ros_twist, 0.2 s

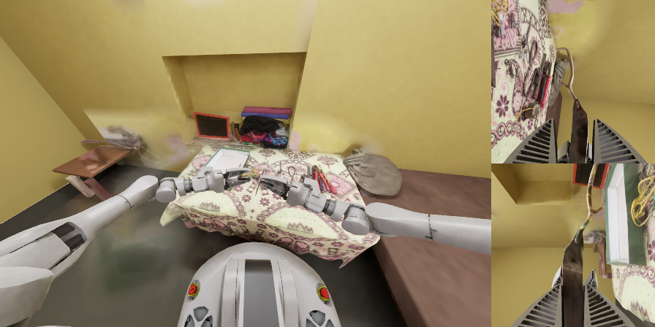R 469 -34 185, 51 86 1, 2 0 -100, 23. L 508 38 180, 32 -95 -7, 8 -5 100, 45. Base. Camera 46 26 617, 78 3 -62, 2 -100 -2

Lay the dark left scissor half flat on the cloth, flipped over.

right_twist: {linear: {x: 0.000, y: 0.000, z: 0.000}, angular: {x: 0.00, y: 0.00, z: 0.00}}
right_gripper: {position: 0.019}
left_twist: {linear: {x: -0.021, y: 0.000, z: 0.011}, angular: {x: -0.06, y: -0.13, z: -0.12}}
left_gripper: {position: 0.046}
cmd_vel: {linear: {x: 0.000, y: 0.000}, angular: {z: 0.00}}
